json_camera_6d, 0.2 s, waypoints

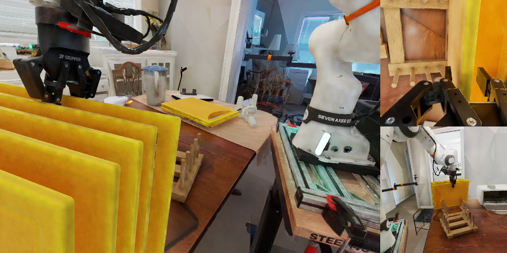R -224 -19 334, -13 96 23, -29 18 -94, 38. Camera 420, 7 -91 -41
{"arm": {"position": [-0.224, -0.019, 0.334], "rotation": [0.947, 0.190, -0.258, -0.293, 0.184, -0.938], "gripper": 0.038}}

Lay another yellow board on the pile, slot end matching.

{"arm": {"position": [-0.223, -0.017, 0.332], "rotation": [0.948, 0.186, -0.259, -0.292, 0.178, -0.940], "gripper": 0.035}}
